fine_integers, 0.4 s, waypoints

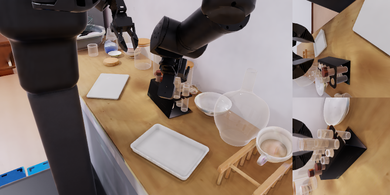R 422 -66 167, 54 46 -70, -66 75 0, 28. L 351 202 217, -5 -70 -71, 100 -7 0, 37. Camera -85 -708 580, 42 74 -53, 87 -49 0
42204,-6591,16721,-8358,22276,3426,2822,35091,20157,21693,18308,17080,-7565,3662

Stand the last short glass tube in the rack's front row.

42204,-6591,16121,-8393,22292,3460,1452,35001,20137,21662,18307,17032,-7527,3725
